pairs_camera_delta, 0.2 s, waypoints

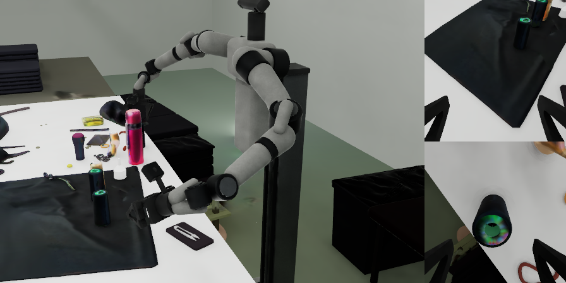R -342 -112 2282, -4 98 18, -98 -7 16, 80. L -180 175 1282, -68 20 70, 65 -26 71, 89. Base. Camera 824, 0 -94 -34

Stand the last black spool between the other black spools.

R: position x=-3 y=+12 z=-6 rotation rx=-0.6 ry=-0.7 rz=+0.1 grip=+1 | L: position x=+0 y=+0 z=+0 rotation rx=+0.1 ry=-0.1 rz=+0.0 grip=+1
